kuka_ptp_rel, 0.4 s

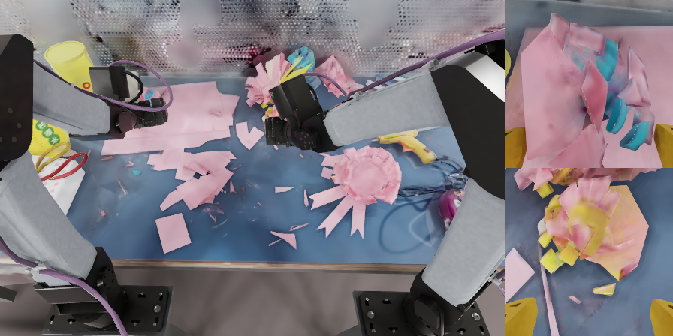R joints 35 105 54 3 23 22, 396 -65 53, 73 4 -68, 8 -100 2, 71. L joints 4 103 45 22 -4 -4, 452 316 57, 80 13 -59, 18 -98 2, 84. Camera -85 11 546, 59 2 -81, 2 -100 -1

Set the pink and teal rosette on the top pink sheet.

R: PTP_REL {A1 0.17, A2 0.21, A3 -0.10, A4 0.40, A5 0.19, A6 0.07}
R: GRIP(65.9)
L: PTP_REL {A1 0.04, A2 -0.01, A3 0.07, A4 -0.09, A5 0.16, A6 -0.03}
L: GRIP(81.4)
